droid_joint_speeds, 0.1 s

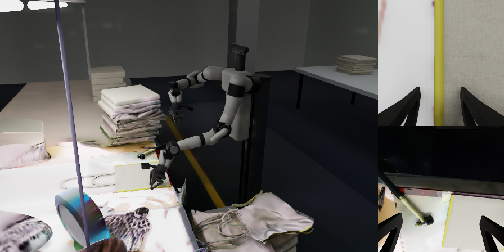R joints -4 73 -6 -141 -25 -49 -91, 314 -189 243, 3 0 -100, 6 100 1, 89. L joints -9 -3 -5 -71 -1 50 -1, 564 131 18, 50 -6 -87, -14 -99 0, 45. Camera 938 1686 942, -33 -88 -34, -93 35 0

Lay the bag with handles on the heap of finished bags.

[0.00, 0.00, 0.00, 0.00, 0.00, 0.00, 0.00, 0.01, 0.00, -0.01, 0.01, 0.03, -0.01, -0.03, 0.00, 0.50]
